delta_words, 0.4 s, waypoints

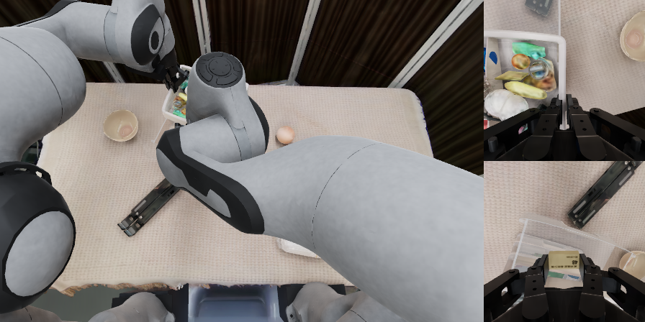R -105 619 301, -23 97 12, -97 -22 -6, 37. L -198 619 475, 0 100 -1, -95 0 32, 5. Camera 842, 0 93 37, 100 -1 0

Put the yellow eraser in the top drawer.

R left 5 up 1 away 6 tipaway 1 close 37 L down 9 near 3 ccw 1 tipright 1 close 5
